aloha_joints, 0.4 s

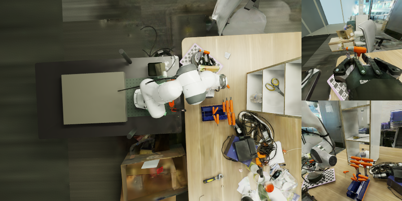R joints 21 29 -5 -140 103 111 17, 392 323 167, 0 94 -35, 100 -4 -9, 24. Camera 44 -2 1996, -4 -1 -100, 100 -1 -4
[0.365, 0.504, -0.093, -2.436, 1.804, 1.946, 0.303, 0.29]

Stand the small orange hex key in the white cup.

[0.361, 0.512, -0.088, -2.431, 1.806, 1.948, 0.300, 0.45]
